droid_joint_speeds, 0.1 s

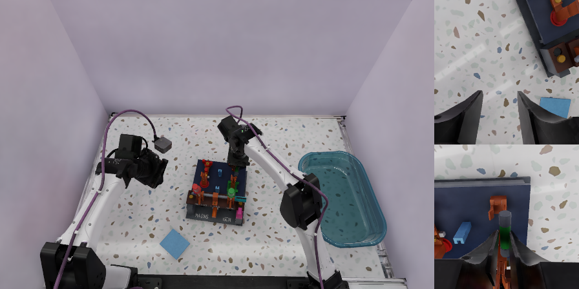R joints 34 131 126 -69 14 41, 410 -50 113, 33 -5 -94, -15 -99 0, 13. L joints -7 82 71 -47 14 22, 330 236 178, 48 -31 -82, -54 -84 0, 44. Camera -94 14 996, 56 1 -83, 1 -100 -1

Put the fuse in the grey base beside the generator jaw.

[0.01, 0.00, 0.02, -0.02, 0.00, -0.03, 1.00, 0.00, 0.00, 0.00, 0.00, 0.00, 0.00, 0.47]
